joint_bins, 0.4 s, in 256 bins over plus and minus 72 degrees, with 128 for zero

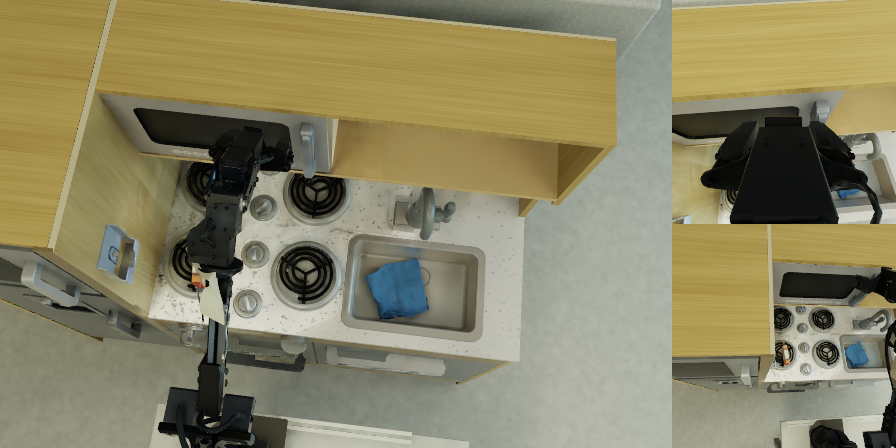R joints 1 4 -39 -2 76 3, 397 -4 452, 74 -4 -67, -6 -100 -1, 49. Camera 53 -149 1249, 30 4 -95, 14 -99 0

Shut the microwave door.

128 128 129 127 128 129 255
